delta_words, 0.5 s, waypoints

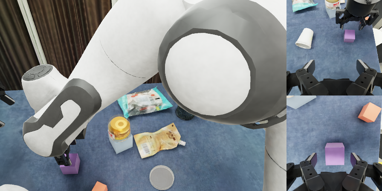R -223 630 389, 2 100 -1, 4 -1 -100, 70. L -403 500 441, 50 86 6, 11 0 -99, 85. Camera 722, 2 68 73, 100 -3 0

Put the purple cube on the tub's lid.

R left 12 down 5 near 4 tipleft 1 L right 0 tipaway 0 open 1
